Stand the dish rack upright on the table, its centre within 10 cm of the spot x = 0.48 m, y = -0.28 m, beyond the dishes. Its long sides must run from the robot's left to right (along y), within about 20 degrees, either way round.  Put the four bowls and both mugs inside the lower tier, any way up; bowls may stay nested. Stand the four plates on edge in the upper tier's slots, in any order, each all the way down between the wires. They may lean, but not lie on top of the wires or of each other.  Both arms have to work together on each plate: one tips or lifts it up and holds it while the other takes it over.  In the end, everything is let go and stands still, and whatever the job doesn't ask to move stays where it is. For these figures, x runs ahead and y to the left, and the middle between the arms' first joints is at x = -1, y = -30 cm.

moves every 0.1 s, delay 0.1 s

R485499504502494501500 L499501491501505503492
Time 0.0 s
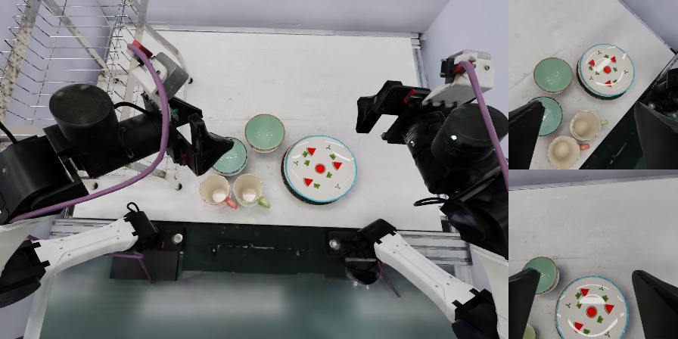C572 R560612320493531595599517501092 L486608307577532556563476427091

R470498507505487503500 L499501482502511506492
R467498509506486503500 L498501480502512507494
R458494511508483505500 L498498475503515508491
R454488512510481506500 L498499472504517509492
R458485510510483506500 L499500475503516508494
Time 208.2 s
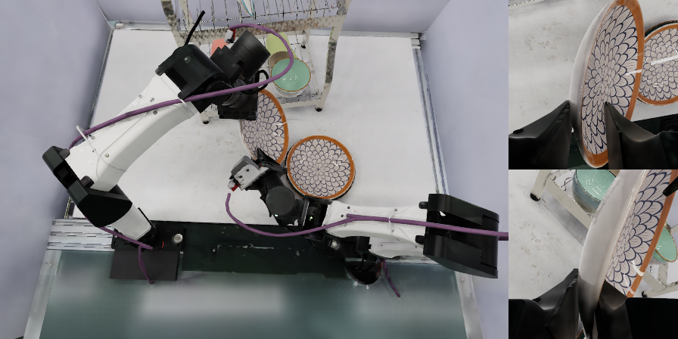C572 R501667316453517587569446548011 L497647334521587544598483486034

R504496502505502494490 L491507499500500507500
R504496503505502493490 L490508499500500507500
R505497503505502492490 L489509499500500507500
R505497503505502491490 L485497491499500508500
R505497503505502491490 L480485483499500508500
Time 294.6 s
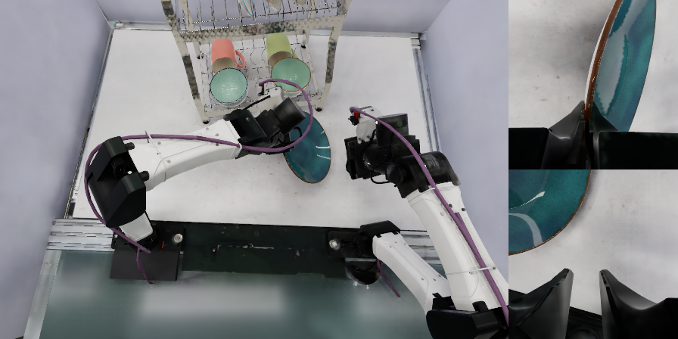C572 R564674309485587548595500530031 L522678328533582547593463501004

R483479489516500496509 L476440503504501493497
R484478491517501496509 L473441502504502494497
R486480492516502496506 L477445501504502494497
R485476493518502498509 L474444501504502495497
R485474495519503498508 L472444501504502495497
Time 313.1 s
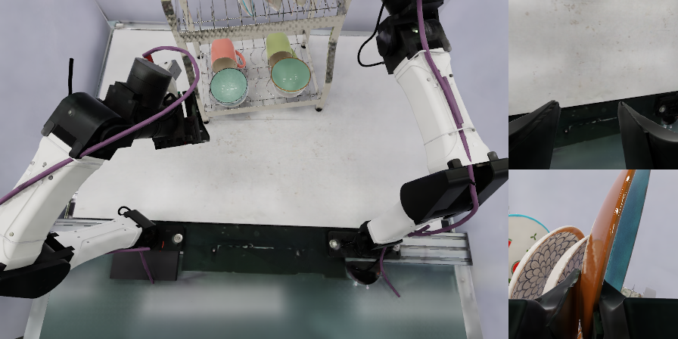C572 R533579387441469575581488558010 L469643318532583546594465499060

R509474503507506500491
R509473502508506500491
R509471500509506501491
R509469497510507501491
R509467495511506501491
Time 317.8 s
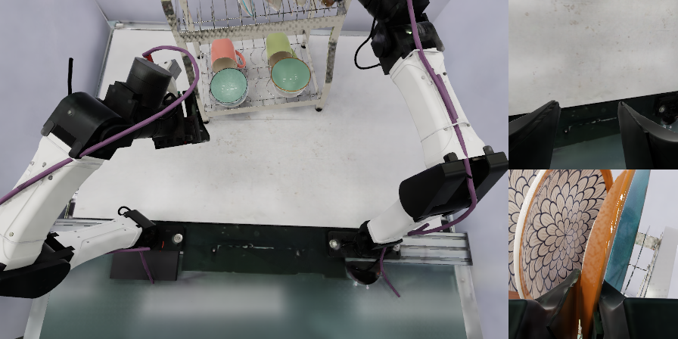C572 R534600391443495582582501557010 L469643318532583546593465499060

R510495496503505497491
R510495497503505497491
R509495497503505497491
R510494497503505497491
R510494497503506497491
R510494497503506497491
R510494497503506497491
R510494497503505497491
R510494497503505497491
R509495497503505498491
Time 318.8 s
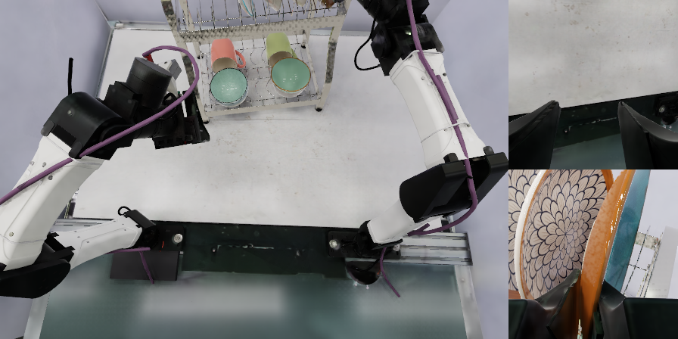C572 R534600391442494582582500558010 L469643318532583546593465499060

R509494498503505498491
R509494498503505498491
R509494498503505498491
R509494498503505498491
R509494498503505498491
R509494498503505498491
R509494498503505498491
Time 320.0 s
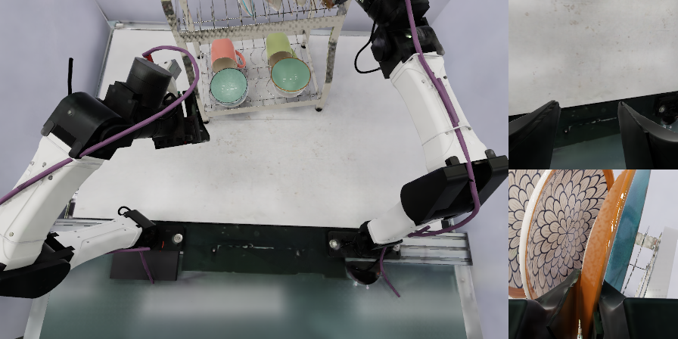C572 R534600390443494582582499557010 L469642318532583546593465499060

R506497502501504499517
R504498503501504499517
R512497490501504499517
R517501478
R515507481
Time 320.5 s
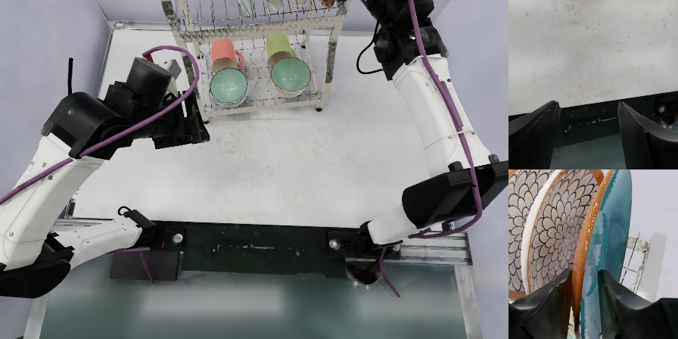C572 R536597388446491583584496554026 L469642318532583546593465499060

R518508478497500499500
R518511478496499499500
R511522486493499499500
R509527481492498499507
R504530475492496499507
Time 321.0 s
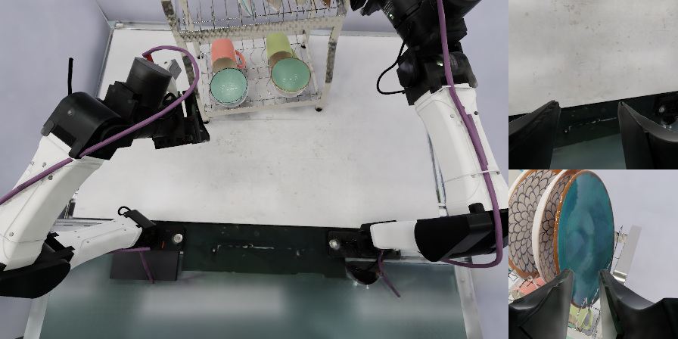C572 R545592376450486585587494550028 L469642318532583546593465499060

R503536474491496499506
R503535470492496499510
R501532468493496500509
R500537468492495500507
R501538468492495500510
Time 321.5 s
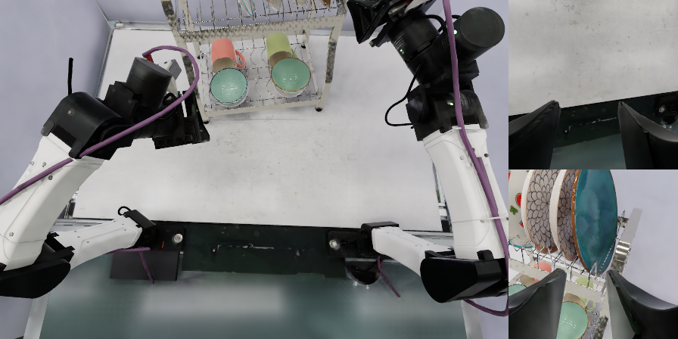C572 R549596361450487586587493549042 L469642318532583546593465499060

R502537469492496499509
R501537471491496500507
R498534482491496500500
R497534487490495500509
R496537493488495500509
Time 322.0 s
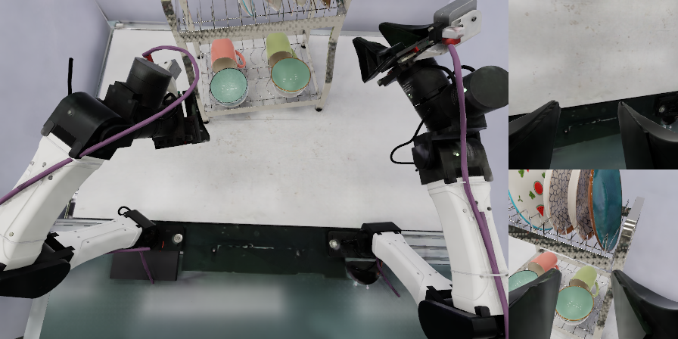C572 R552599345450483585587491549052 L469642318532583546593465499060

R497539495487496500507
R496536495487496500500
R495534496487496500500
R495534499486496500500
R495537502486496500500
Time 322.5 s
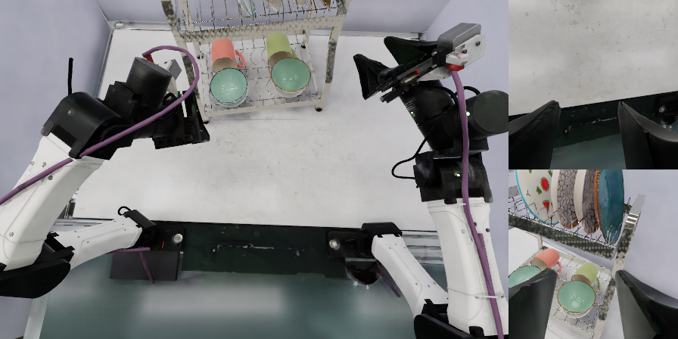C572 R553601339450482585586490549060 L469642318532583546593465499060

R495538504485496500500
R495538504485496500500
R495535503486496500500
R495533505486496500500
R494532508486496500500
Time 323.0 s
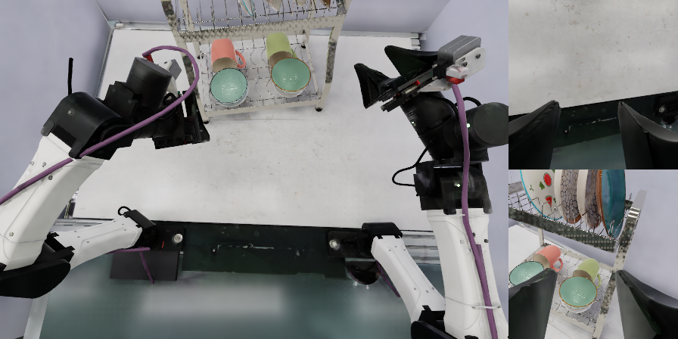C572 R553603335450483585586489549060 L469642318532583546593465499060

R493532511485496501500
R493532512485496501500
R493532512485496501500
R493532512485496501500
R493532512485496501500
R493532512485496501500
R494529510487496500500
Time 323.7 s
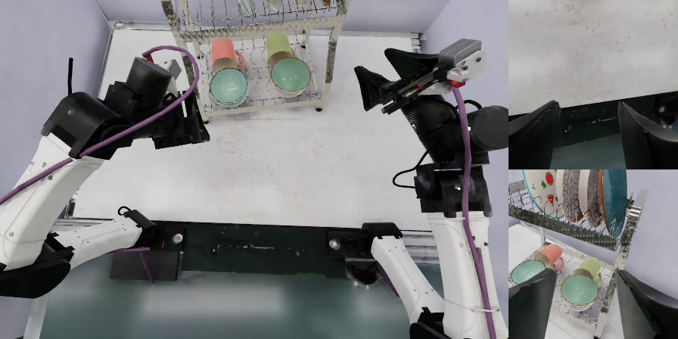C572 R553603335449484584586490550060 L469642318532583546593465499060

R495523507490497500500
R497514503494499500500
R499507501
R499498498
R499497498
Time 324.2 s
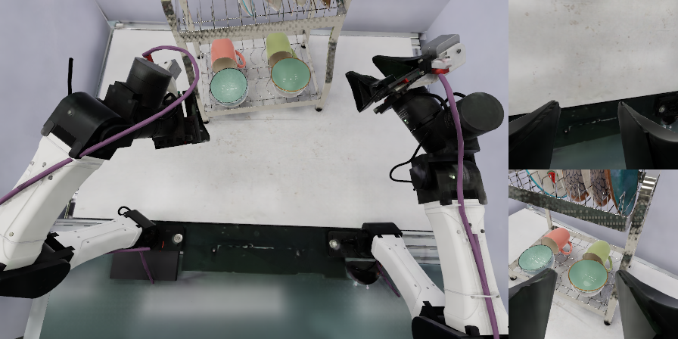C572 R552611338447493585585497553060 L469642318532583546593465499060

R499497498
R499497498
R499497497
R499497497
R499497497
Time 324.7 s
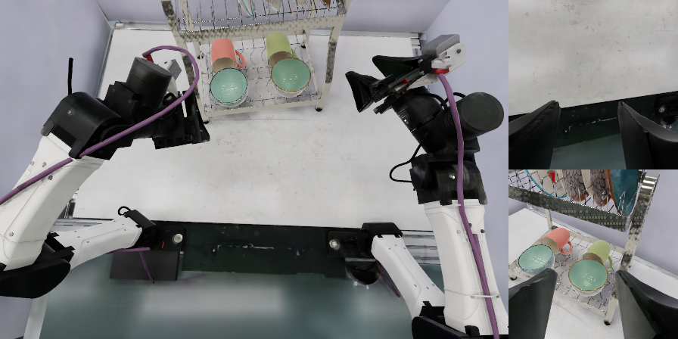C572 R552611338447493585585497553060 L469642318532583546593465499060

R499497498
R499497498
R499498498
R499498498
R499498498
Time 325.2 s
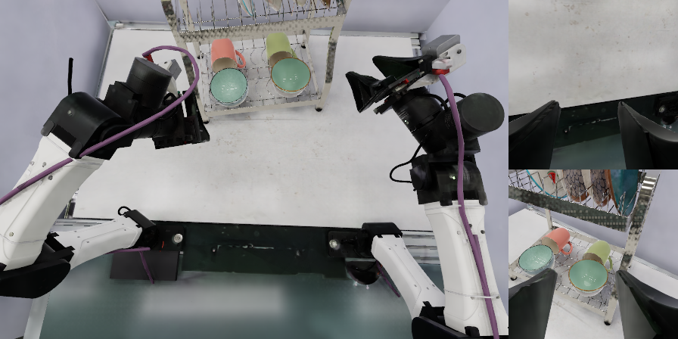C572 R552611338447493585585497553060 L469642318532583546593465499060

R499498499
R499498499
hold
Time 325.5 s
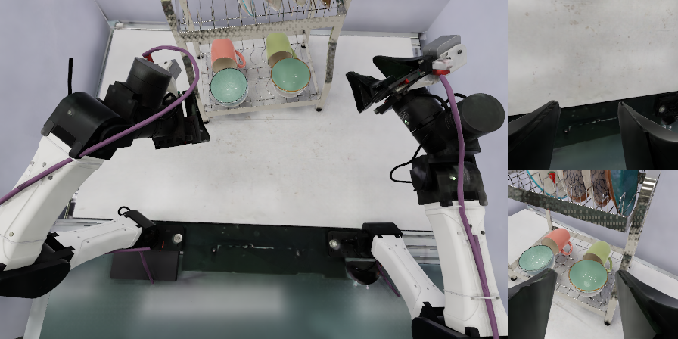C572 R552611338447493585585497553060 L469642318532583546593465499060

done
